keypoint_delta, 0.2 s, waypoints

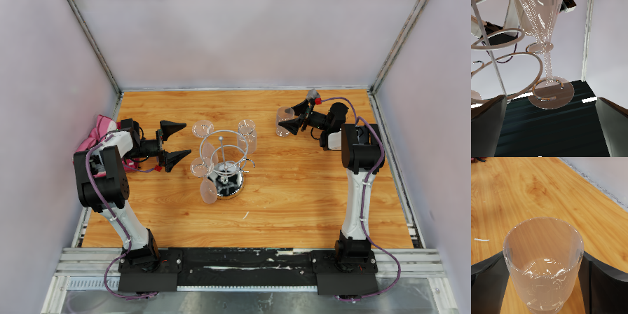R 173 873 696, -92 -3 40, 40 5 92, 67. L -184 770 525, 96 18 22, -21 -7 98, 92. Camera 968, -2 86 51, 100 2 0

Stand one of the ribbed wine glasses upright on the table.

R506506512524494564501486484 L496508510499491505504478496
